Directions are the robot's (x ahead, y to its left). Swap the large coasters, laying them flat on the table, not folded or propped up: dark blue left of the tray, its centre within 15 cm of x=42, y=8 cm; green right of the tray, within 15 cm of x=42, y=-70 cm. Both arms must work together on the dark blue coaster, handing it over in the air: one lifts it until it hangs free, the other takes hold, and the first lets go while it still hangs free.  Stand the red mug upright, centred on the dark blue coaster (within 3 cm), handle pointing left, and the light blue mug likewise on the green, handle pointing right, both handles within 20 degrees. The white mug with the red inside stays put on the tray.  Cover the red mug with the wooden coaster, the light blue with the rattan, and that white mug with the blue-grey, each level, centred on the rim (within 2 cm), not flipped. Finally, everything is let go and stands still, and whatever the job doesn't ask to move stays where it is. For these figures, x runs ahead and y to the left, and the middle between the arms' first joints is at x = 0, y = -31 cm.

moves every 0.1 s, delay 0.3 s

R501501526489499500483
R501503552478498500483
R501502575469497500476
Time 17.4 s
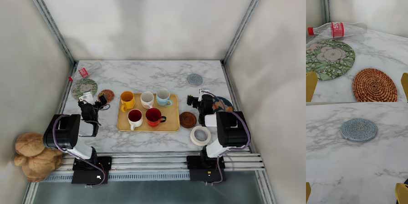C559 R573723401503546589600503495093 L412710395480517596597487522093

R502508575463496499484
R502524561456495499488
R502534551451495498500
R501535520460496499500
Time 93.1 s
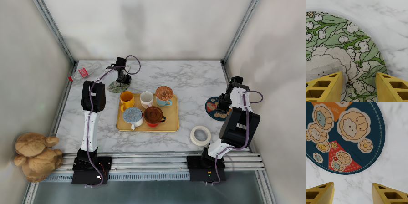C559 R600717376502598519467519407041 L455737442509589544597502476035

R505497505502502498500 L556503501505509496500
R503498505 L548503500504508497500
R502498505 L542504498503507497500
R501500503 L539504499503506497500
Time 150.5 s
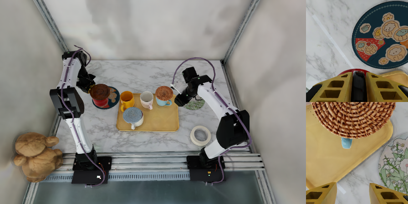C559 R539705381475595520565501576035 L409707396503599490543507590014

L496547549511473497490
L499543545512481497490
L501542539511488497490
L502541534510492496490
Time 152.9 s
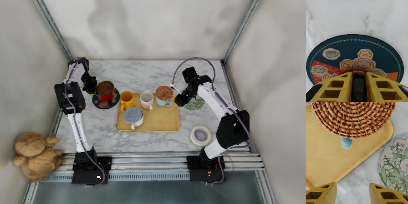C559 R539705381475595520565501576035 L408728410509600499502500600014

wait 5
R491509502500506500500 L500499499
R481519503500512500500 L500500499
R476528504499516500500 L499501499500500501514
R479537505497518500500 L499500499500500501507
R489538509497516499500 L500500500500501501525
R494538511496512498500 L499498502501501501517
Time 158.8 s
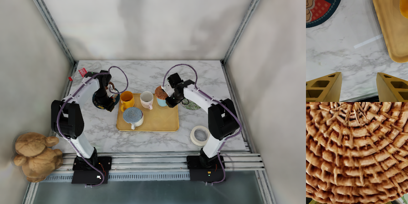C559 R528719385481596521577501564012 L436715370498599490587496450037

R499493501 L531502486508552495500
R500494501 L531505488507547495500
R500495501 L528509495507532496500
R500496501 L525511501507519496500
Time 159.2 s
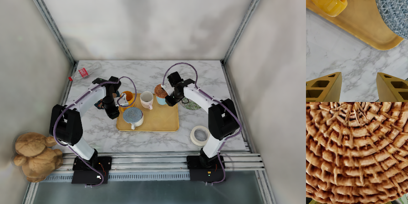C559 R527718386480595523577501564012 L445716363497600493547495412037

R500498500 L517507505507509496500
L511505505505505497500
L507504504504503498500
L506503502503503498500
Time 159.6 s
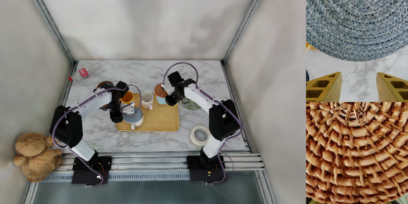C559 R527717386479595524577501564012 L452719360497600496518496402037

L506503501503503498500
L506503501503503498500
L505502501503503499500
L504500501502502499500
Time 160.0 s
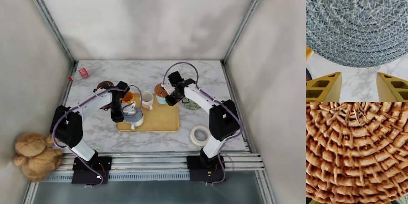C559 R527716386479595524577501564012 L453719361498600498517498401037

L502499501
hold
hold
L499497500
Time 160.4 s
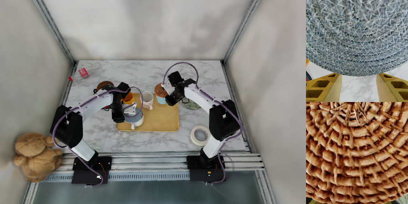C559 R527716386479595524577501564012 L454720361499600499514499401037

L500497500
L499497500
L500497500
L499498500
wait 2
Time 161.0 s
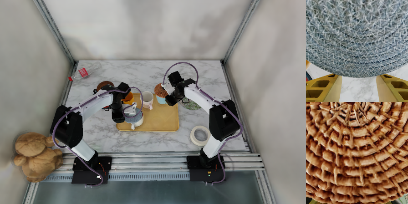C559 R527716386479595524577501564012 L454720361499600499514500401037

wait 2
R517496506500492500490 L503499500
R533491512500485500490 L507499501
R547487516500478500490 L510499501
R550484516500472500490 L513499502
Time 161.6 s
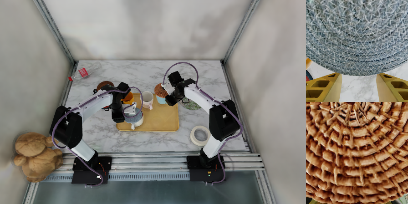C559 R527716386479595524577501564012 L454720361499600500514500401037

R544486514499467501490 L514499504
R539494510497463502490 L515500506
R538507507494462502490 L515502505499496500500
R539516503491462502490 L514504505498496501500
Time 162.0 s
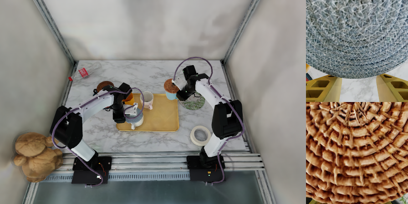C559 R545711394478594525570497572012 L456720361499600501511501401037

R539520501490463502490 L511503504498496501500
R537519501491463504490 L508503504499497501500
R535521501491463505490 L505503503499497501500
R535524499490464506490 L504503503498497501500
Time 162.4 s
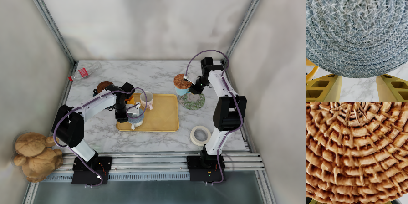C559 R562708402475594521548493588012 L460719361500600501511501401037

R525529493489468507490 L498503502498497501500
R515533488488473508490 L493503501498497501500
R499533481487480509490 L484498500498497500500
R489532480487486510490 L478494497
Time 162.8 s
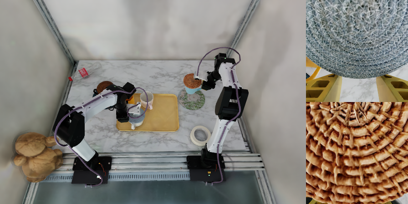C559 R580711410475596515521490597012 L461719362500600501511501401037

R484528479488491510490 L471488495
R484527480488494510490 L469484490
R484527480488496510490 L476488488497501501500
R485524482488497510490 L484496488496502502500
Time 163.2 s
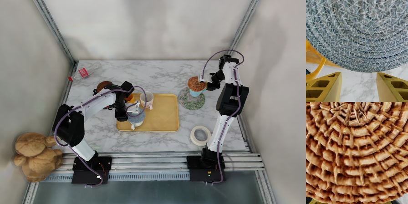C559 R586717411474596510505491599012 L458718363500600502514502401037

R485522483489497510490 L491502489495502502500
R485521484489497510490 L493503490496501502500
R485521484489498509490 L493503491496501502500
R485521484489498510490 L493503491496501502500
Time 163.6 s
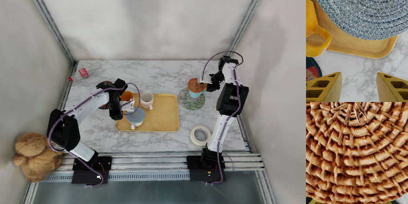C559 R586718410474596509503492600012 L453714363501600504515503401037

R486519484489498509490 L494502493497501501500
R488512485491498507490 L495501495
R492505487493499504490 L497500498
R496503488494499502490
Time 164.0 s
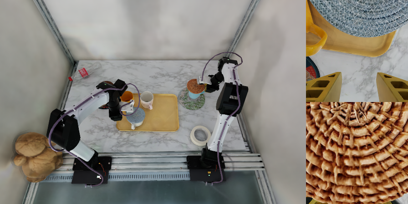C559 R584721410470595506502495600012 L452715361500600501513501401037

R497502491495500501490
R498502493497500500490
R499501495
R500501497
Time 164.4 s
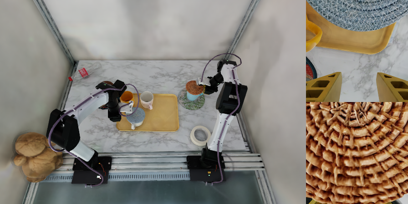C559 R582723408466594502502499600012 L451715361499600500513500401037

R501501498
R502501498
R502501498
R502501498
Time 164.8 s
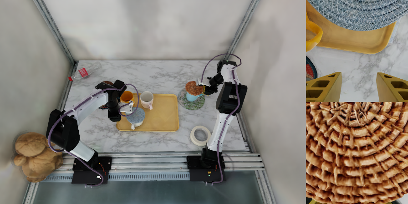C559 R581723407464593500502501600012 L451715361499600500513500401037

R502501499
R502501499
R502501499
R502500499
R503501500
R503500500
R502500501
R502500501500500498514 L491491500
R502500501500500498508 L481482500
R502500501500500499526 L473473500
R500497504501500501518 L471468500
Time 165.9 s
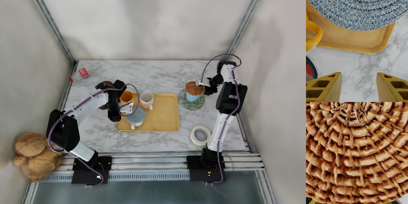C559 R581723406464593500502501600012 L450715361499600500513500401037

R499496505502501502511 L472465501
R499496505 L471466500499503500500
R506491505 L481476498499503501500
R514486505 L491486497498504501500
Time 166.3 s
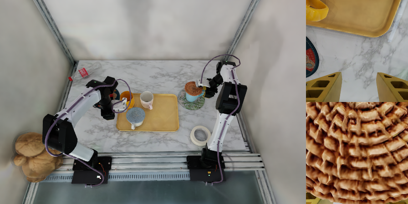C559 R582724405467594497501503600039 L442708361500600501516501401037

R520480503 L499493496498504501500
R524481499 L501495499500503500500
R523477489502499502522 L502495501
R520472481503498501522 L502495503
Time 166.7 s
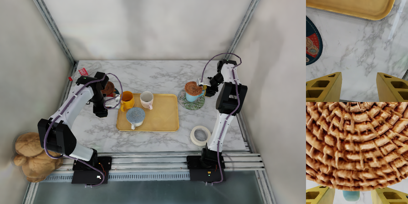C559 R584721406468595500501501600039 L435702361499600500516500401037

R517464477506498500519 L502495503
R517451476510498499508 L502496502
R511457481509498499505
R505471487507497500500
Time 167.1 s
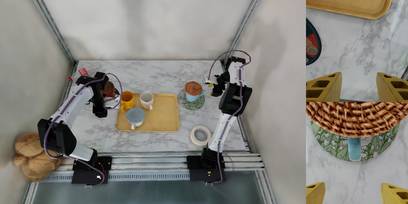C559 R591715405467595501503500600063 L435702361499600500515500401037

R500488493503497501500
R498495497502497502500
R499496497
R499495498
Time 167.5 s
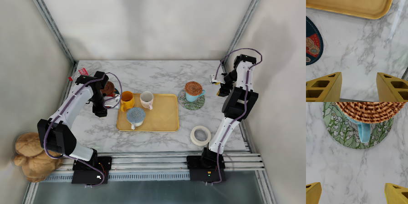C559 R596704400470595508503493600069 L435701361499600500514500401037

R498496499
R499496499
R499496499
R500496499
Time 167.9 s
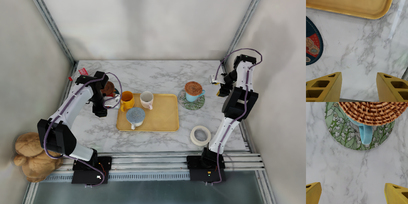C559 R595704400468595507501492600069 L435701361499600500514500401037

R501496499
R501497500
hold
hold
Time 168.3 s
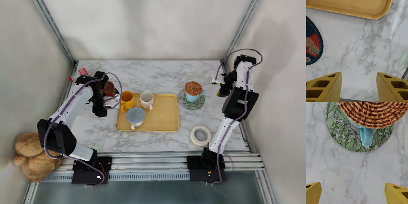C559 R595704399467594508500492600069 L435701361499600500514500401037

hold
hold
hold
hold
